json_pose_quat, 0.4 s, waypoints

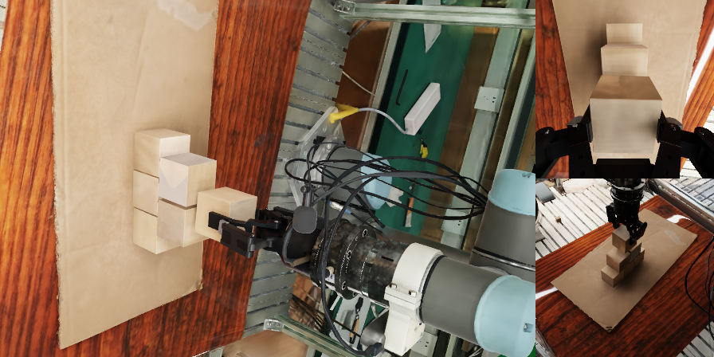R 530 56 185, 1 0 -100, 98 18 1, 59. Camera 1077 -87 622, -81 11 -57, -58 -20 79
{"arm": {"position": [0.530, 0.056, 0.185], "rotation": [0.002, 0.642, 0.767, 0.003], "gripper": 0.059}}

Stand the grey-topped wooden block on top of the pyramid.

{"arm": {"position": [0.531, 0.053, 0.183], "rotation": [0.001, 0.637, 0.771, 0.001], "gripper": 0.019}}
